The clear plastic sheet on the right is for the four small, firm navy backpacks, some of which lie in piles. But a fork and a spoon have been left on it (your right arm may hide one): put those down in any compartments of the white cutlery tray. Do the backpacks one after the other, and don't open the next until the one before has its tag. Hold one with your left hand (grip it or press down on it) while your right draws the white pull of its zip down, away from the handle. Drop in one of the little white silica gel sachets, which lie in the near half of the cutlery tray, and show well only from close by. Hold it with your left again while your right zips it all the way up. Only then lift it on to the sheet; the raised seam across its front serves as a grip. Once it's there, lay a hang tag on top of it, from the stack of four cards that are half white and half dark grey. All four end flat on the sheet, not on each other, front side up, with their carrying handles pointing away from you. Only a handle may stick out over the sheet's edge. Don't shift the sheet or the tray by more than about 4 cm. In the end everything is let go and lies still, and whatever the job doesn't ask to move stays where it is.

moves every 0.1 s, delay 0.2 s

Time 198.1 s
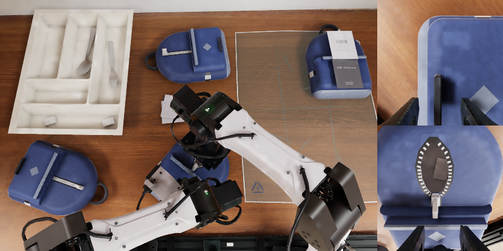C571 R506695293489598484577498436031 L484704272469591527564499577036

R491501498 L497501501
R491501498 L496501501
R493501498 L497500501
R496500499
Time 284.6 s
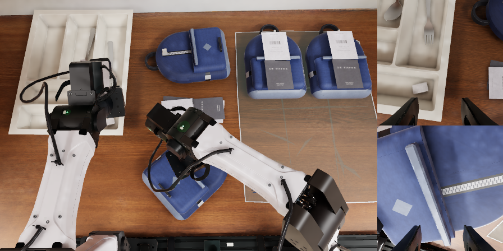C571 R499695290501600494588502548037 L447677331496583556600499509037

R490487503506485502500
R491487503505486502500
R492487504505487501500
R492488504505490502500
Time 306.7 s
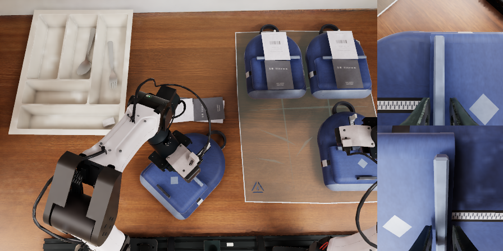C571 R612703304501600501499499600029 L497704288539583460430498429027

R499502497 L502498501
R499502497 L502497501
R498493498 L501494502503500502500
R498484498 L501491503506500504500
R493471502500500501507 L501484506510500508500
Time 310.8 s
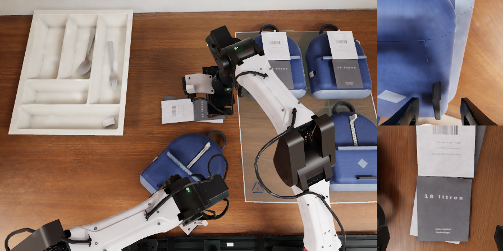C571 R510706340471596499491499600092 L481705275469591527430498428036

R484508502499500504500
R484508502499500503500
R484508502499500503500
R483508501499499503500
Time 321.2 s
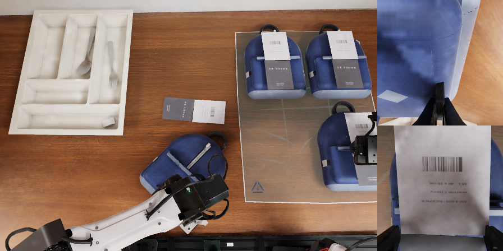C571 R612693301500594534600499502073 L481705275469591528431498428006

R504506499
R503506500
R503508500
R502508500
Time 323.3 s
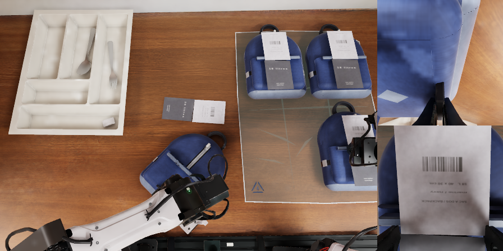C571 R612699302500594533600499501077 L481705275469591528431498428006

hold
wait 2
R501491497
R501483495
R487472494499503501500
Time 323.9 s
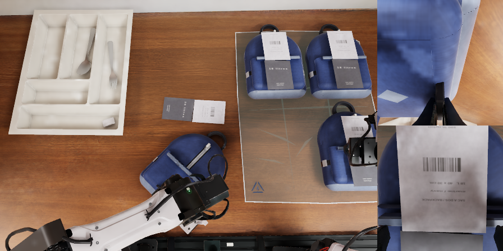C571 R613700302500594533600499501091 L481705275469591528431498428006

R474461498500505501500
R464467503500508501490
R459479508499510502490
R458491507496512503494
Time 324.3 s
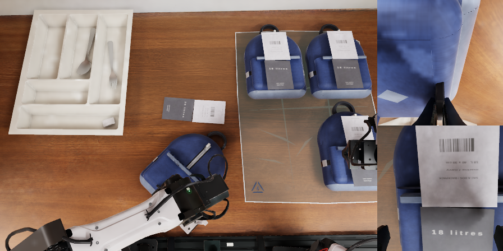C571 R607694298498596528600503498089 L481705275469591528431498428006

R472494505497511502500
R472493504497512502493
R467493504497512503493
R459493505496512503500
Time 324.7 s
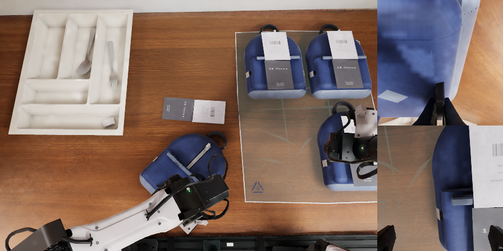C571 R595693299497597524599505491080 L481705275469591528431498428006

R472493506498510502500
R472494506497512502493
R467496505495512503493
R457498505494512504500
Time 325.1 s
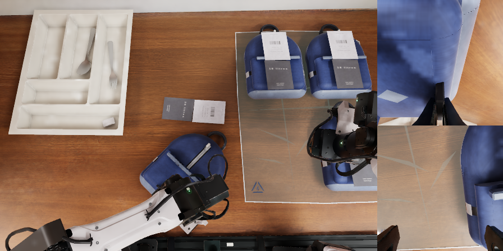C571 R584692300496598519598508483073 L481705275469591528431498428006

R470498504496511502500
R470497504496512502493
R466497504495512502493
R458498505494512503500
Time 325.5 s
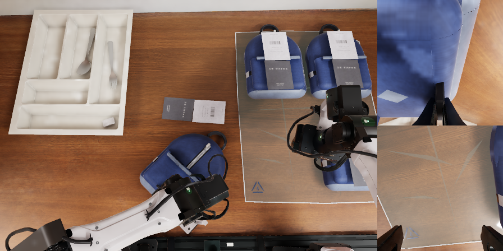C571 R573693301494599514596510474067 L481705275469591528431498428006

R470498504496510502500
R470497504496511502493
R464497504495511502493
R455498504494511502500
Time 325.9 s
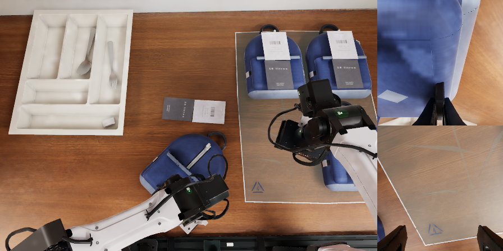C571 R562694302493599508593510465060 L481705275469591528431498428006

R468498502495510502500
R467498502495511502493
R462497503494511502492
R452498503493511503500
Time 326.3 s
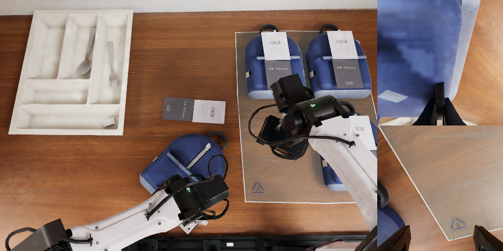C571 R551694303493600504590508456054 L481705275469591528431498428006

R466499501495509503500
R465498500494510503493
R461497500493510502493
R451499501492511503500
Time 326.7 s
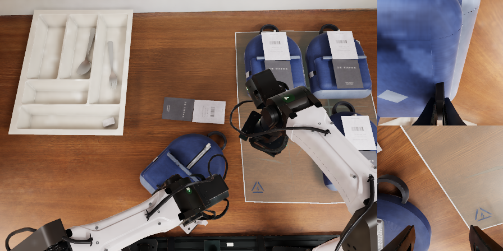C571 R541695304492600499585506448046 L481705275469591528431498428006

R464500499494508503500
R467499498494509502493
R468497498494508502493
R465498499495507502500
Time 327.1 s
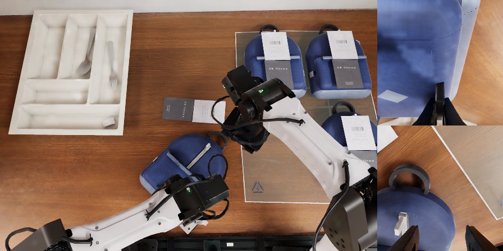C571 R529695305490599493580504441040 L481705275469591528431498428006

R469500497495506502500
R474499497495506501500
R480498497496504501500
R482498497497503501500
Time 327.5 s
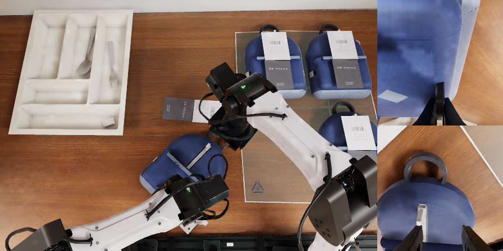C571 R521695306489599490576502435035 L481705275469591528431498428006

R484499496497502501500
R484499496497502501500
R484500495496502501500
R484499495496502501500
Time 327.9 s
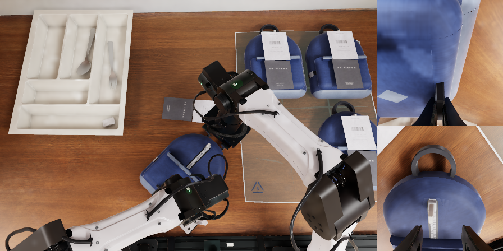C571 R517695307488599489573501432035 L481705275469591528431498428006

R484499495497501501500
R486499495
R489499495
R492499495
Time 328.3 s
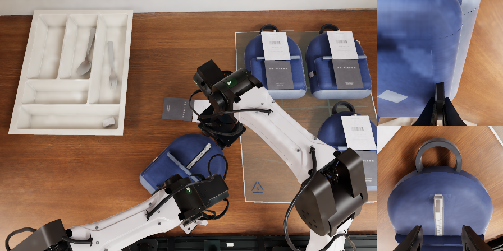C571 R515695307487598487571500430035 L481705275469591528431498428006

R493499495
R493499495
R493499495
R494500496
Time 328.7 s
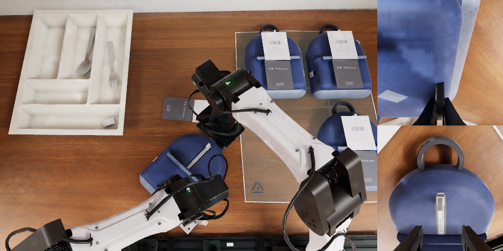C571 R514695307487598487571500430035 L481705275469591528431498428006

R496500497
R498500499
hold
hold
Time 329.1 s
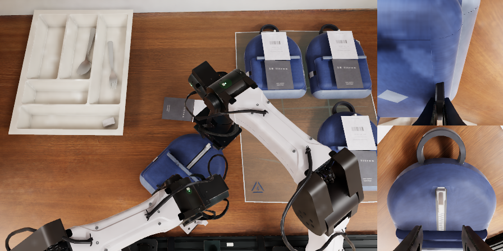C571 R512695306486598486572500430035 L481705275469591528431498428006

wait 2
R500505500
R500510500
R501516500
R501521499
R503523496498500498500
R504521496497500498500
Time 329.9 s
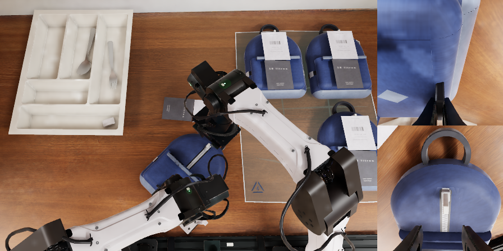C571 R512696307485598487572501430035 L481705275469591528431498428006

R504518496
R503514496
R504514496
R503515497
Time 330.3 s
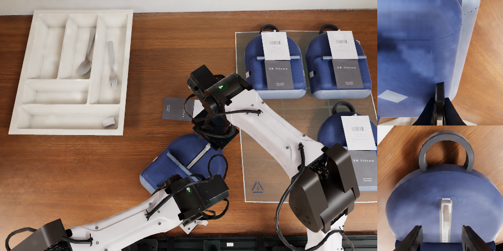C571 R511701307486598486572500430035 L481705275469591528431498428006

R504517496
R504515496
R504512495
R504509496
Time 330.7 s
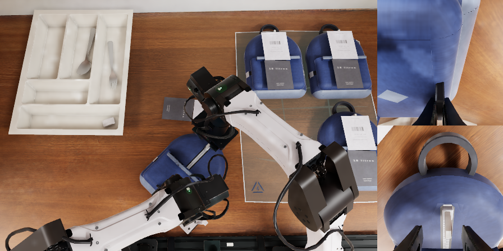C571 R511703307486598486572500430035 L481705275469591528431498428006

R504508496
R504508496
R504508496
R503505497
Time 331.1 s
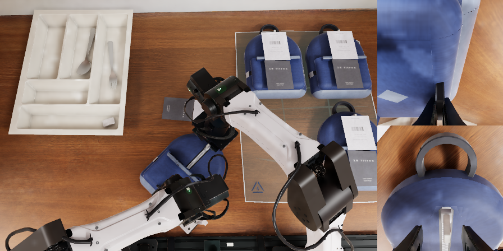C571 R512704307486598485572500430035 L481705275469591528431498428006

R502502499
hold
hold
hold
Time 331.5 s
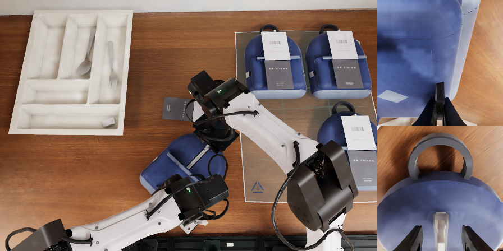C571 R512705306487598484572498430035 L481705275469591528431498428006

hold
hold
R500500501501500500465
R500500501501500500465
R501499500500500500488
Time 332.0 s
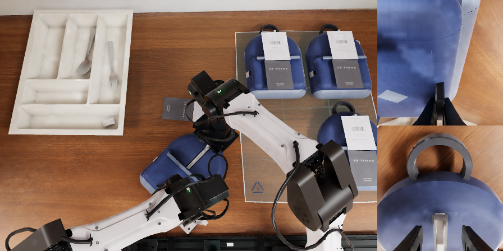C571 R512706305487598484572498430024 L481705275469591528431498428006

R501499500500500500495
R501499500500500500495
R501499499500500500495
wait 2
R496499494498500501495
R491500489497500503495
R483500482495500505495
R476500474492500507495
R469501467490500509495
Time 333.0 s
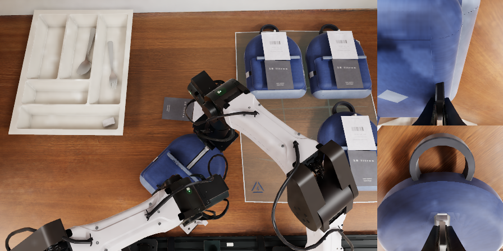C571 R512706306487598485572499430006 L481705275469591528430498428006

R462501460487500511495
R457501455485500513495
R456501453483500515495
R459501456483500515495
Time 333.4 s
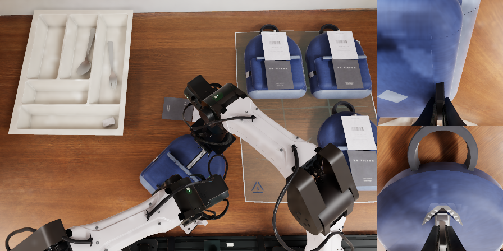C571 R509706303486598485572500430006 L481705275469591528430498428006

R460501457482500515495
R461502458482500515495
R462502458482499514495
R463502460482499514495
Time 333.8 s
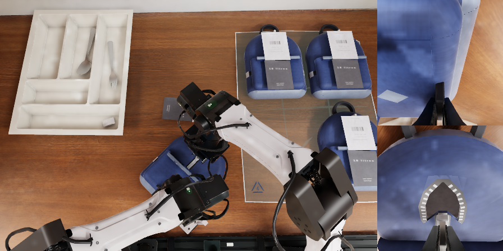C571 R505706298482597482572501430006 L481705275469591528430498428006

R467502465484499512495
R469502466484499512495
R469502467485499511495
R469502466485499511495
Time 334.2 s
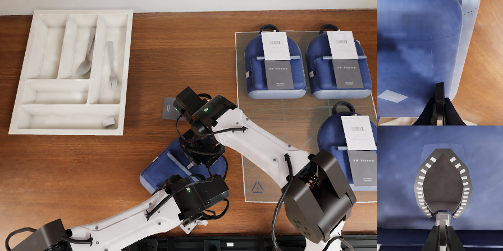C571 R501706295478595478571501430006 L481705275469591528430498428006

R469502466485499511495
R470502467485499511495
R470502467485499511495
R471502467485499510495
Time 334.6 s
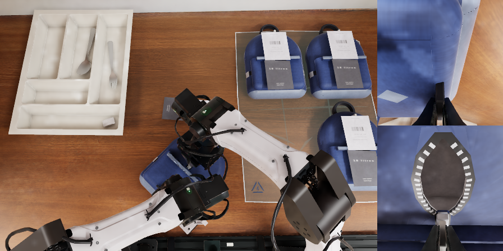C571 R500706293476594477571501430006 L481705275469591528430498428006

R471502468485499510495
R471502468486499510495
R471502468486499510495
R471502468485499510495
R471502468485499510495
R471502468486499510495
R479502476489499507495
R486501484493499505495
R492500492496500502495
R499500500500500500495
R498500499500500500527
R498500499500500500527
R498500499500500500518
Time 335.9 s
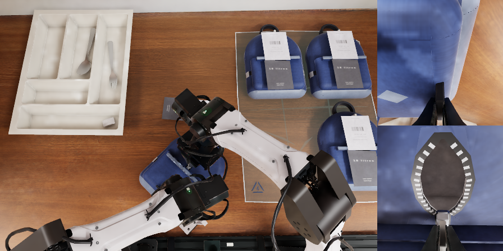C571 R500706293475594477571501430010 L481705275468591528430498428006

R498500499
R498500499
R497499500
R498493501501500498500 L501499501
R500487502503500496500
R505473506507499493500 L501499501500500500528
R510462511511499490500 L501499501500500500528
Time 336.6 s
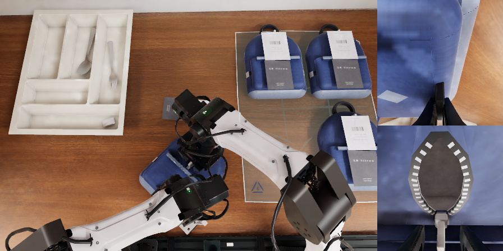C571 R500706292476594476571500430032 L481705275468591528430498428006

R508465514512500492500 L500498501500500500518
R518474515511500496500 L500492500
R531481513508500499500 L500486500
R540485509506500500500 L502482501
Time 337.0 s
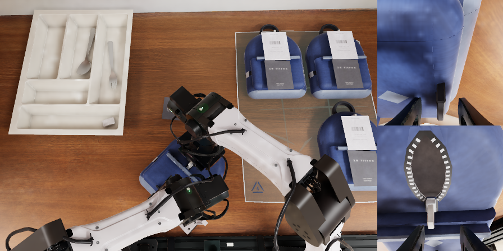C571 R503699293486597479572495430032 L481705275469591528430498428032

R547489509505499499500 L500473507501498497500
R548491508504498499500 L497466512501496495500
R545492508504497500500 L495463515502496493500
R545492508504497500500 L488474523502494491500
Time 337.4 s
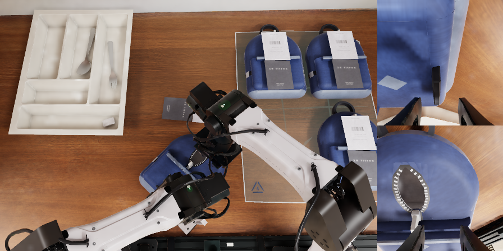C571 R514697294486597481570496429032 L480700276467591526432496427032

R545492507504497500500 L481485529501492491500
R545492506504497500500 L476492532500491491500
R544493506504497499500 L477493533499493491500
R544493506503496499500 L477492532499493490500
